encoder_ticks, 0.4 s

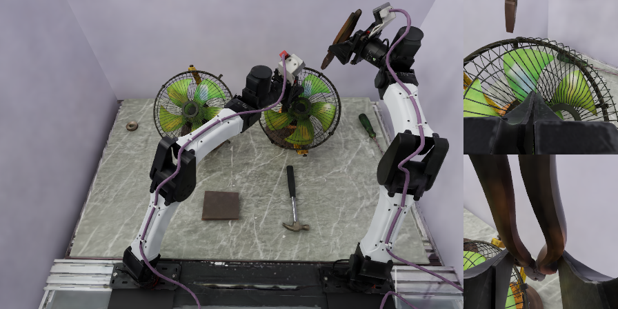R joints -9 121 117 10 -49 7, 602 -272 369, 77 64 6, 64 -77 -4, 46. L joints -39 132 121 7 16 2, 499 -160 284, 56 -82 -6, -83 -56 -2, 0. Camera -162 24 872, 57 4 -82, 2 -100 -3
1944,3429,3375,2157,1489,2124,46,1604,3545,3424,2123,2234,2071,0

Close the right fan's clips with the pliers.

1956,3430,3487,2066,1508,2125,0,1598,3518,3461,2040,2219,2070,0
